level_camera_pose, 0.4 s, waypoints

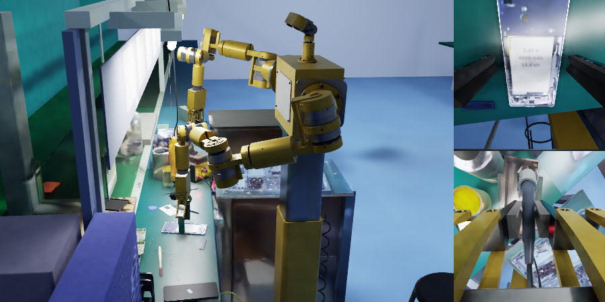R -154 695 2142, -9 99 10, 62 -3 79, 17. L -162 898 1612, 0 100 -1, 12 1 99, 89. Camera 912, 0 34 94, 100 0 0
R462674785491599510562497579017 L460725653500600499512501599089

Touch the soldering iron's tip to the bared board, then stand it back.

R462675786491599510562497579040 L460724653500600499512501599091
